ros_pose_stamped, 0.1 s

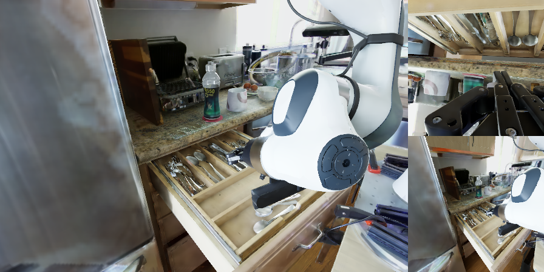R 413 225 32, 72 -50 -48, 52 85 -12, 3. Camera 152 650 340, 61 -65 -46, -74 -67 -4
pose: {position: {x: 0.4125, y: 0.2252, z: 0.0319}, orientation: {x: 0.203, y: 0.837, z: -0.186, w: 0.473}}
gripper: {position: 0.0031}

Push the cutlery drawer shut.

pose: {position: {x: 0.3621, y: 0.2577, z: 0.0278}, orientation: {x: 0.199, y: 0.862, z: -0.181, w: 0.429}}
gripper: {position: 0.0009}
